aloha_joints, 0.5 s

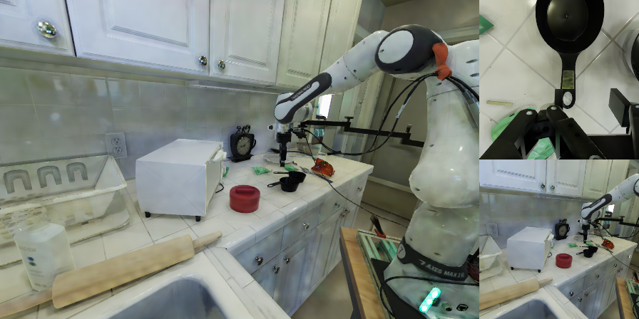R joints -51 17 9 -110 -7 124 -48, 435 -417 94, -8 -2 -100, -18 98 0, 53. Camera 362 535 399, 29 -91 -31, -94 -32 6
[-0.887, 0.296, 0.151, -1.920, -0.121, 2.170, -0.835, 0.60]

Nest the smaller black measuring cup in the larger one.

[-0.884, 0.308, 0.147, -1.910, -0.131, 2.164, -0.833, 0.60]
